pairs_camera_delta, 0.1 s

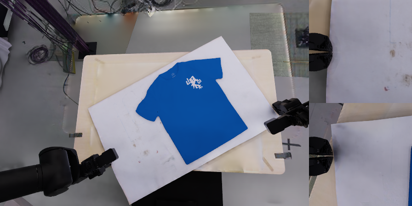R 554 20 815, 17 -6 98, -50 -86 3, 0. L -219 274 855, 19 13 97, 48 85 -21, 0. Camera 881, -12 -20 -97

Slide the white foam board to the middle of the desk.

R: position x=-17 y=+11 z=+2 rotation rx=-1.9 ry=-1.4 rz=+1.1 | L: position x=-4 y=-14 z=+2 rotation rx=+0.7 ry=+0.8 rz=+1.3 grip=+1
